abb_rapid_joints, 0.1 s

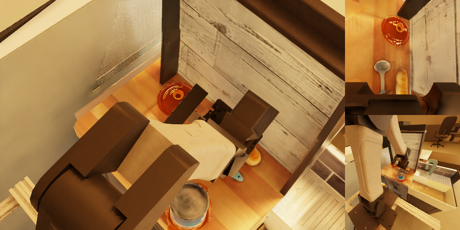R joints 4 115 59 -5 -21 -87, 437 48 37, 44 38 -81, 88 0 48, 47. Camera 107 -119 806, 33 35 -88, 73 -69 0
MoveAbsJ [3.8,114.7,59.1,-4.7,-20.7,-86.6], vmax, fine, tool0;
g_MoveTo 46.5;

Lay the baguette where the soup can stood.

MoveAbsJ [4.4,116.3,59.8,-3.6,-19.7,-85.2], vmax, fine, tool0;
g_MoveTo 46.8;
